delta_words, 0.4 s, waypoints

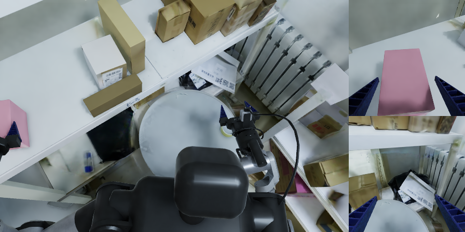R 276 1004 429, -18 22 96, 98 -1 19, 103. L -529 731 237, -20 41 89, 98 10 18, 102. Camera 1416, 2 94 35, 100 -2 0

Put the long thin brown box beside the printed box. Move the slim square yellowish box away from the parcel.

R left 117 up 98 away 44 tipaway 7 ccw 27 tipleft 3 L right 95 away 35 tipnear 12 cw 16 open 1
